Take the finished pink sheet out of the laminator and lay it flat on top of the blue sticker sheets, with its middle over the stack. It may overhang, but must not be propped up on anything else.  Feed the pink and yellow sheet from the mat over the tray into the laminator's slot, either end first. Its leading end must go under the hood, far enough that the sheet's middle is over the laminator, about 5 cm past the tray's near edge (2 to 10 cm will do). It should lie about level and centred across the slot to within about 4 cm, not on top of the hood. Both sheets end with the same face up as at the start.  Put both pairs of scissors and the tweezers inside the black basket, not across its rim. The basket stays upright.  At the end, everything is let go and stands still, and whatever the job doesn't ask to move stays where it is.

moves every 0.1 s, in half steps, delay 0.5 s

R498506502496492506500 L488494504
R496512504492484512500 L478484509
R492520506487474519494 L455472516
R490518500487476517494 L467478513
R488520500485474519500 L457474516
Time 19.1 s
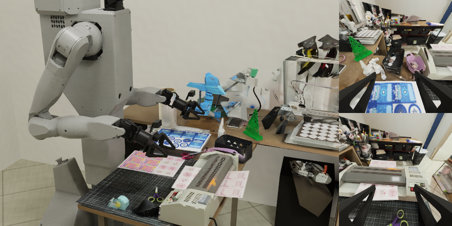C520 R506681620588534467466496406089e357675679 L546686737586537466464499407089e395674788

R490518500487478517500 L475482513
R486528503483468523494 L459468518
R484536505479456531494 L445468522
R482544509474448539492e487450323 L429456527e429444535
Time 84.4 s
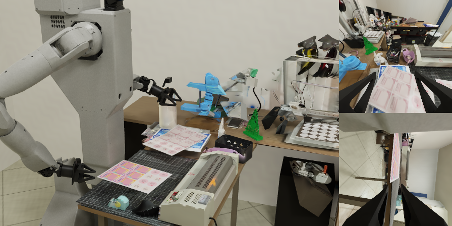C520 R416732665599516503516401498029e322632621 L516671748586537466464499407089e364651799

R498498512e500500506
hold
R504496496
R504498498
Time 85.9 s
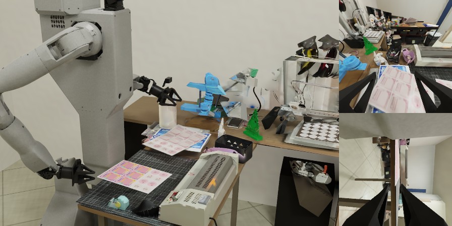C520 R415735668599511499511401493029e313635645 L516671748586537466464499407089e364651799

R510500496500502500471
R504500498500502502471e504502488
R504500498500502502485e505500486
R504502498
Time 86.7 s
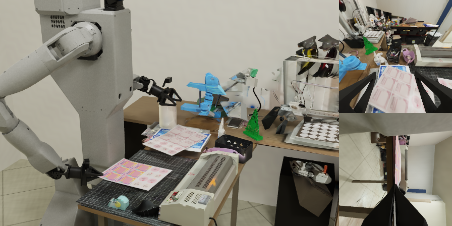C520 R425734668599510498510401493002e316639642 L516671748586537466464499407089e364651799

hold
hold
hold
hold
hold
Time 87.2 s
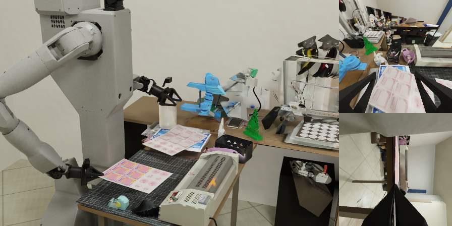C520 R425734668599510499510401493001e317639641 L516671748586537466464499407089e364651799

R502484498498498498499
R504468498498494496499
R512440494496490492499
R518420493496488490499
R535426481496488492499e515470417
R549440472496488492499e530482413
R568454459496488492499
R586454445494492490499
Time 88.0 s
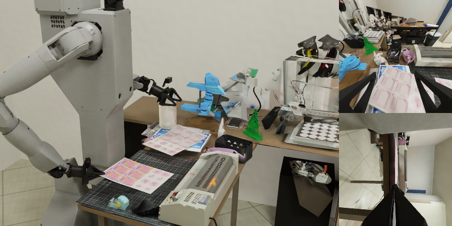C520 R427731667600509500509401494001e317638638 L516671748586537466464499407089e364651799

R576462455496494492499
R559466470498494492499e534504453
R537478485500494494499e530500459
R522484491500494496499
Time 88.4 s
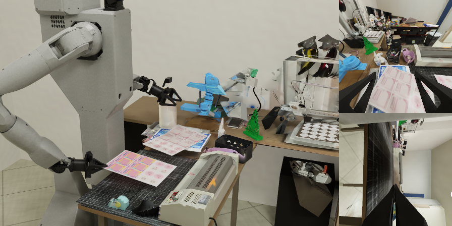C520 R433720663600507507507400496002e319633626 L516671748586537466464499407089e364651799

R514488493
R506490500
R500494506
R500494506
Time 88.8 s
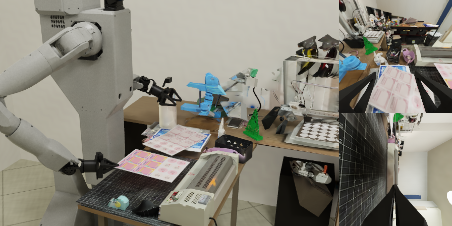C520 R447714655600503509503400498002e325634617 L516671748586537466464499407089e364651799

R500494506
R500496506
R498496506
R498498504
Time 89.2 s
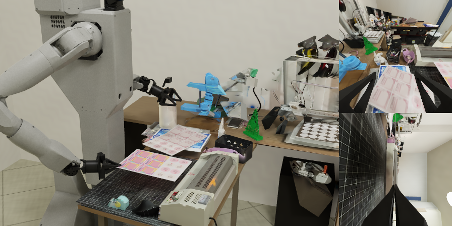C520 R449713652599502511502400499002e328633613 L516671748586537466464499407089e364651799

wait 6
R510500502
R520500503500502502499
R536506499
R548508492
R553514484500502502499
R549520478e528528495
R549516476e528526493
R551512474
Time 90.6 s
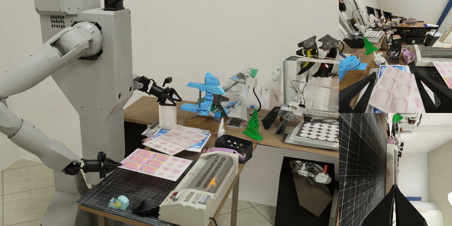C520 R451713654599503511503400498002e328635614 L516671748586537466464499407089e364651799

R553506472
R553504472498502498499
R563504469
R573504465498500498499
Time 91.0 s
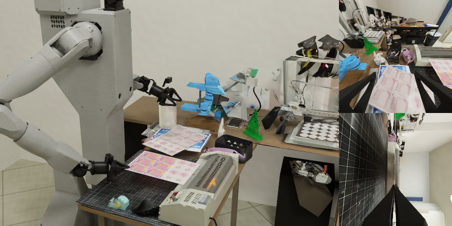C520 R459716652599504510504400498002e332640615 L516671748586537466464499407089e364651799

R582502459e540542512
R584500457498502496499e542542512
R582502461
R579506469
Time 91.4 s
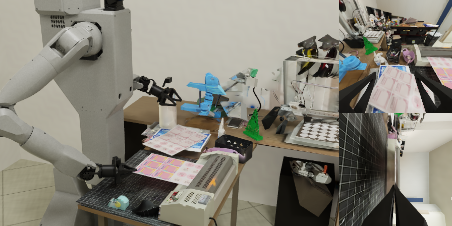C520 R469717648599504511504400498002e337645614 L516671748586537466464499407089e364651799

R569502467498502496499
R561500468
R541502480
R527502487
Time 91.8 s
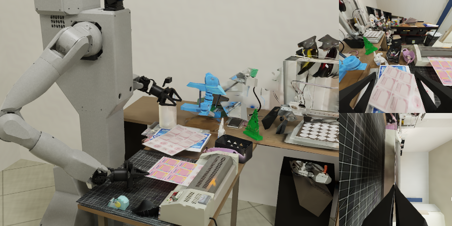C520 R483718641599502510502400499002e344652616 L516671748586537466464499407089e364651799

R512502492
R504504496
hold
hold
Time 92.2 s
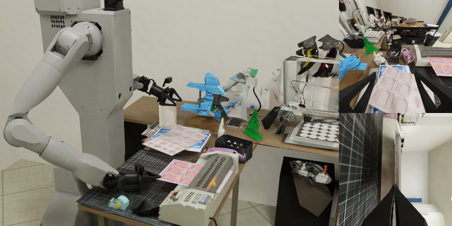C520 R495719636600500510500400500002e352657616 L516671748586537466464499407089e364651799

hold
hold
hold
hold
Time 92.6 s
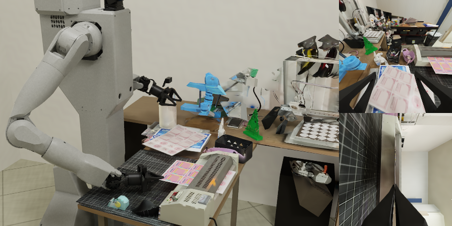C520 R498719635600500510500400500002e354659616 L516671748586537466464499407089e364651799

hold
R500500498500500500529
R500500498500500500529
R500500500500500500521
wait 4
R488500500
R476500501
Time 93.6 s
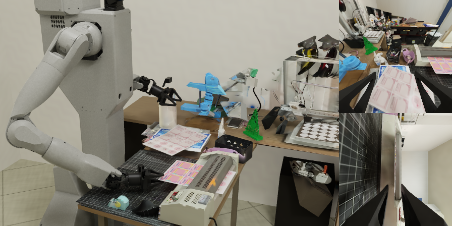C520 R498719635600500510500400500029e354658616 L516671748586537466464499407089e364651799

R450500504
R428502505
R422486505
R428466505
R444448504
R456448502
R470464503
